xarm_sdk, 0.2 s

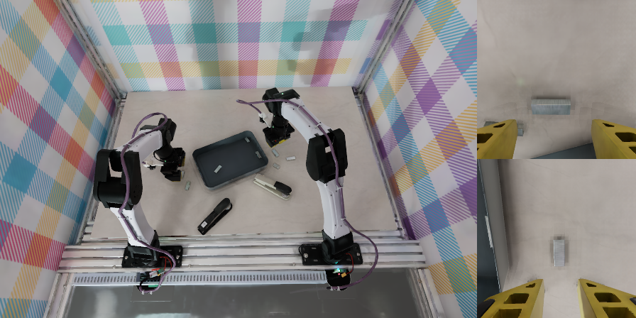R 414 -145 72, -1 0 -100, 49 -87 0, 23. L 316 237 32, -4 -17 -98, 100 -9 -2, 53. Camera -164 2 951, 50 0 -87, -1 -100 -1
right.set_servo_cartesian([413.9, -145.3, 71.7, -180.0, 0.5, 29.0])
right.set_gripper_position(206)
left.set_servo_cartesian([316.1, 236.8, 32.5, -178.7, 10.1, 85.0])
left.set_gripper_position(488)

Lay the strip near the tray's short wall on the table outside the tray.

right.set_servo_cartesian([413.9, -145.3, 71.9, -180.0, 0.4, 29.0])
right.set_gripper_position(211)
left.set_servo_cartesian([318.2, 220.8, 97.9, -184.7, 9.7, 68.7])
left.set_gripper_position(493)
